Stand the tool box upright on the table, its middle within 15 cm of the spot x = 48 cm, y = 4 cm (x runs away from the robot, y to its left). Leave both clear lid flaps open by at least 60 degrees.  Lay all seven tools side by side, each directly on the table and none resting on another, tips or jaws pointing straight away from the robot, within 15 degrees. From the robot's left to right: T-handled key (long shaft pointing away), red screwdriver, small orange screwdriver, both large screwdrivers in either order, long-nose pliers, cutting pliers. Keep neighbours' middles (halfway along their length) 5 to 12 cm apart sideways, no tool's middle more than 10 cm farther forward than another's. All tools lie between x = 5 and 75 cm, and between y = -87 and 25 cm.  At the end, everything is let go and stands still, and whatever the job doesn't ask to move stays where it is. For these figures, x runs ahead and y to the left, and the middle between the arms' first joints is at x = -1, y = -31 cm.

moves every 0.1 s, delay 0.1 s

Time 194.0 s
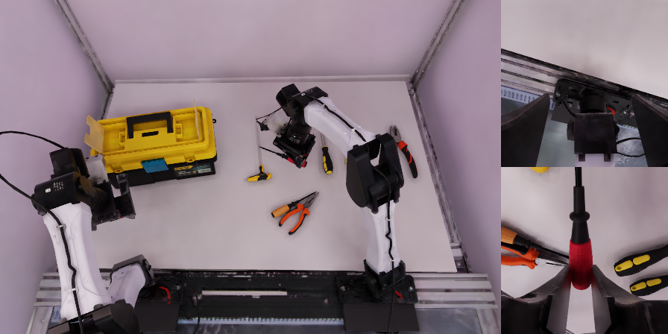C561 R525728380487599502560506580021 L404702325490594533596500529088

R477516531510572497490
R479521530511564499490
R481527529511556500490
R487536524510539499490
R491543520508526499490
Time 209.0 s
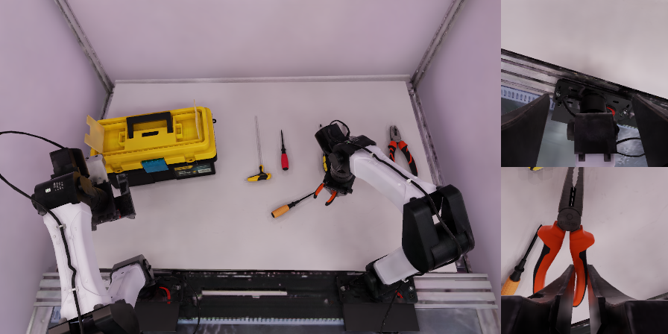C561 R553729356518595525590494458014 L404702325490594533596500529088

R549506562502464504490
R549501568506464505490
R549498572508464505490
R549498569509465505490
R548500566509466505490
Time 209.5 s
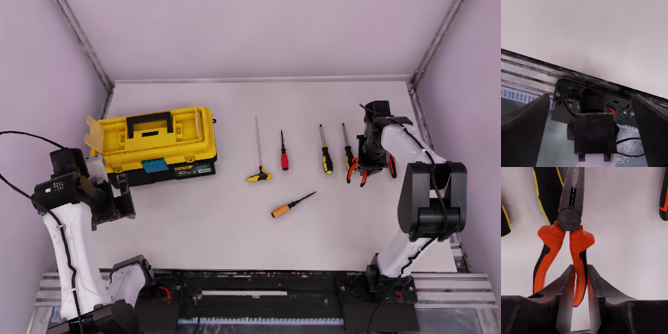C561 R578733375508597524599495488014 L404702325490594533596500529088

R537509555509471504490
R527515544508475504490
R512521529507482504490
R501523523507486504490
R497519521508491504490
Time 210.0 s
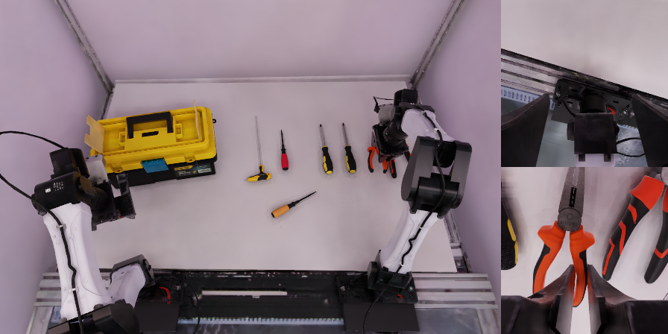C561 R593739387500597526599497512014 L404702325490594533596500529088

R496517518508494504490
R496518513507496504490
R496519510505497504490
R496516509505498504490
R496513510505498504490
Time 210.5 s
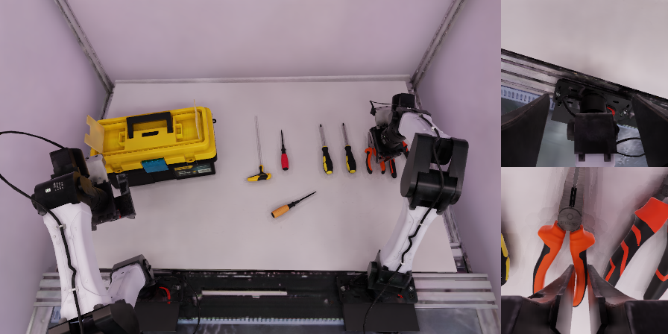C561 R593744390498596528599497516014 L404702325490594533596500529088

R496509509505498504490
R496507509505498504490
R495506508504498504490
R495506507504498504490
R495506507504498504490
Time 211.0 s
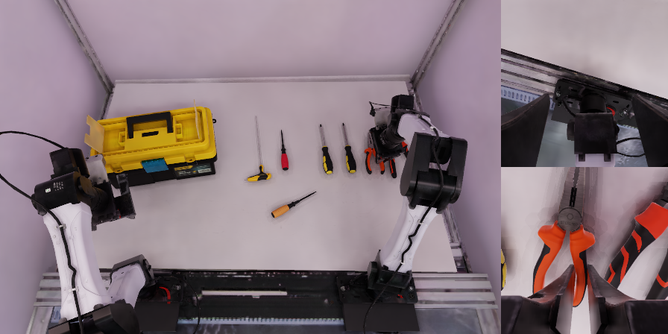C561 R593745391499595530599496516014 L404702325490594533596500529088

R495506507504498504490
R495506507504498504490
R495506506503498504490
R495506506503498504490
R496505506503498504490
R496504505503498504490
R497504505503499503490
R497504505503499503490
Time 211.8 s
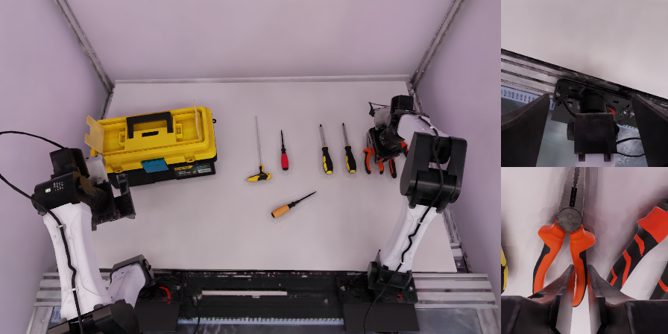C561 R593746391497595530598497517014 L404702325490594533596500529088

R497503504503499503490
R498503504503499503490
R498503504502499503490
R498502505503499503490
R497502505503499503490
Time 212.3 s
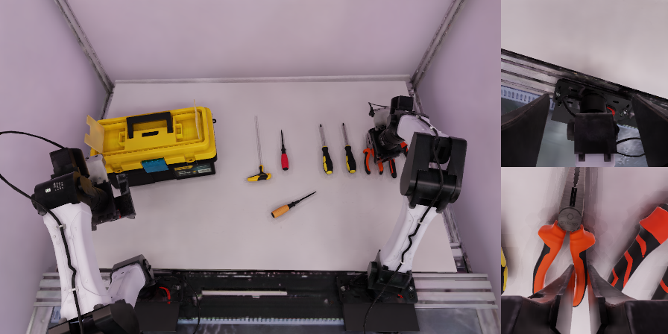C561 R592746391497595530598498517014 L404702325490594533596500529088

R497502505503499503490
R498502505503499503490
R498502505503499503490
R498502505502499503490
R497502505502499502490
R497502505502499502490
R498502505503499502490
R498501505503499503490
R498501505503499502518
R498502505502499502518
R498501505502499502516
R498502504502499503500
R498502504502499503500
R498501504502499502500
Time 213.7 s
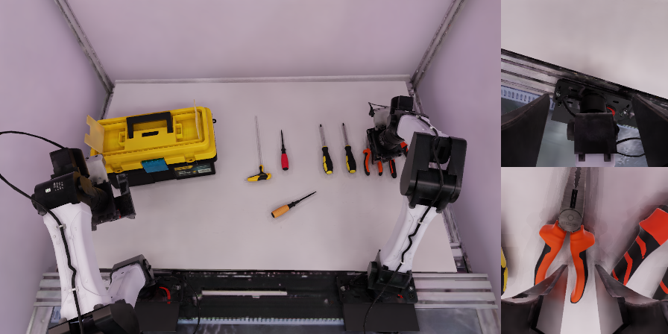C561 R592746391497595531598498517030 L404702325490594533596500529088

R498502504502499502500
R498497504502499502500
R498493504502499502500
R498479504502499502500
R498465503502500502500
R486453498502505502506
R475446492502510502506
R453453478501520502512
R436464468499527502508
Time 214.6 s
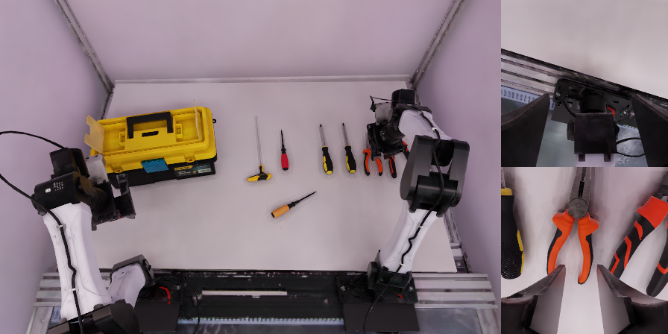C561 R589737390498595530599498513037 L404702325490594533596500529088

R426480458497535502506
R424492449494540502500
R428497448495545502500
R431497450497548500500
R432495451499549499500
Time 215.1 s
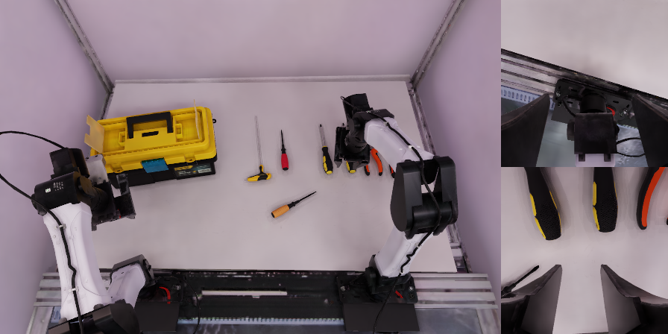C561 R558730376506596527598499482043 L404702325490594533596500529088

R433493452501550498500
R435494452502550497500
R437493453503551496500
R442494460505549496500
R446498466505547495500
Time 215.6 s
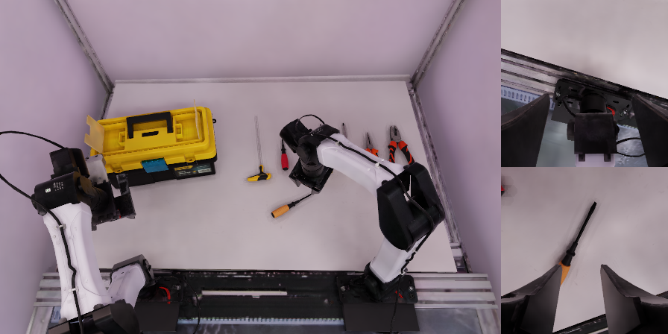C561 R527728357518596522580499441043 L404702325490594533596500529088

R467511474503538495500
R484518482502530494500
R500519492502521495500
R507517498502514495500
R510512499501509495500
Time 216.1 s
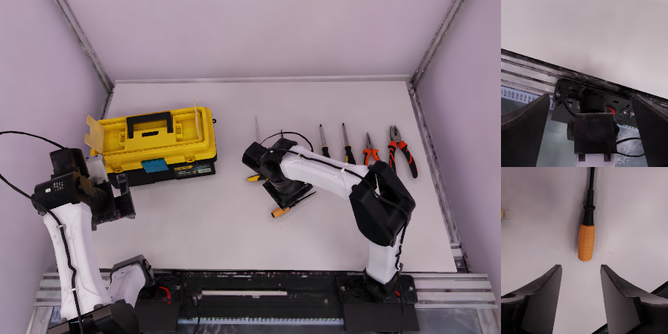C561 R512731349525595517556500417043 L404702325490594533596500529088

R509510499500505495500
R508508499500503496500
R508507499500502496500
R508506499500502496500
R508506498500502496500
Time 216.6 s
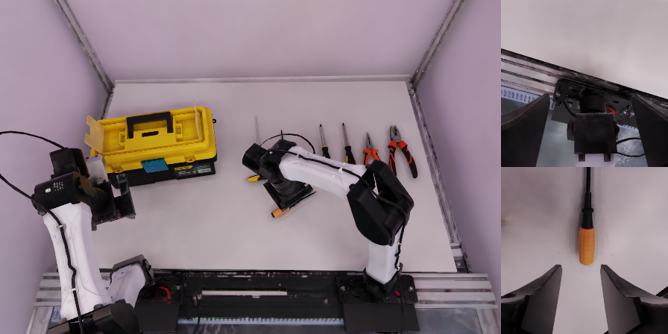C561 R512732349526595517552501415043 L404702325490594533596500529088

R508506498500502495500
R508506498500501495500
R508506498500501495500
R508506498499501496500
R508506498499501496500
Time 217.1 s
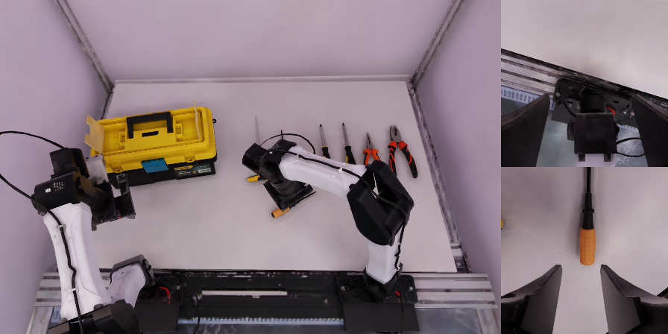C561 R512732349527595517552501414043 L404702325490594533596500529088

R508506497499501496500
R508506497499501496500
R508506497499501496500
R508506497499501496500
R508506497499501496500
R508506498499501496500
R506504499500501497500
R504502499
R503501499
R502500500
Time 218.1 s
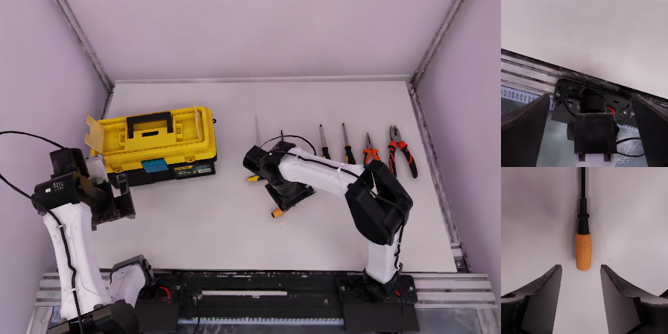C561 R513734349529594517551500414043 L404702325490594533596500529088

R502500499
R502500499
R502500499
R502500499
R502504499
R502508499
R501514498
R499518500
R497519501
R496518502
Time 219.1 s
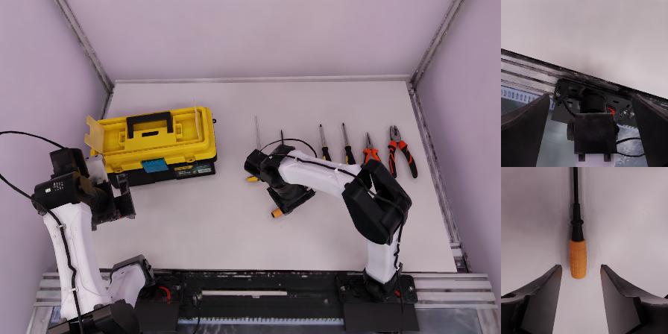C561 R515738348531594515550498414043 L404702325490594533596500529088

R495516503
R495515503
R495514503
R495515502
R496512502
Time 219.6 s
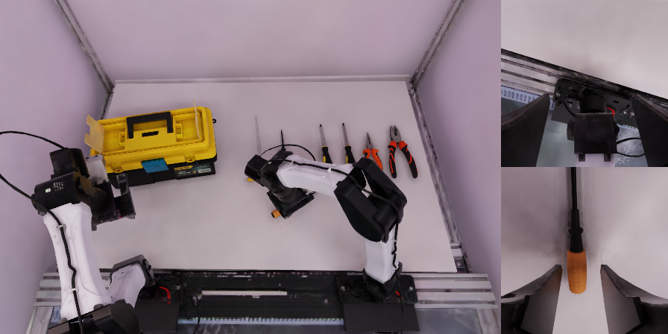C561 R515744348531594515550498414043 L404702325490594533596500529088

R496510502
R496506502
R496503502
R496502502
R497502501
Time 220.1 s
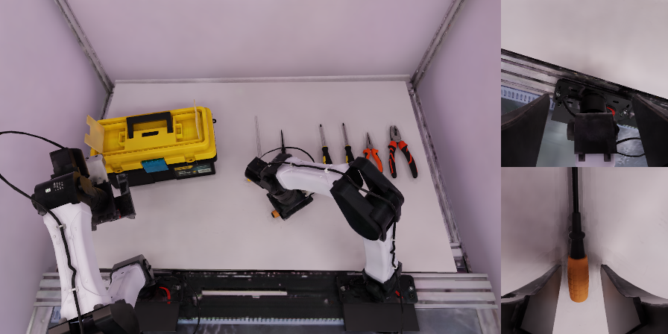C561 R515746348530594516550499414043 L404702325490594533596500529088

R498501500
R498501500
hold
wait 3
R499500500500500500460
R499500500500501500460
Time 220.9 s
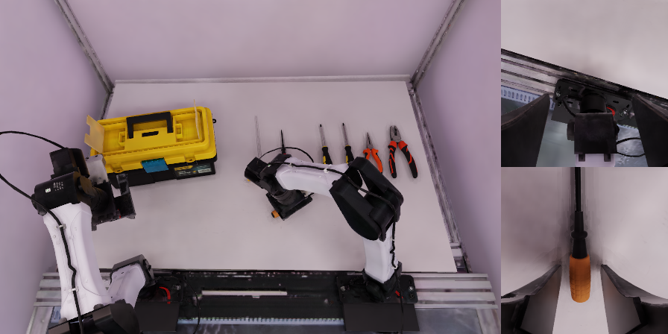C561 R514747348530594517551499414037 L404702325490594533596500529088

R500500500500501500470
R500500500500500500480
R500500500500500500480
R500500500500500500480
R500497500
R500494500
R500485500
R500476500
R500460500
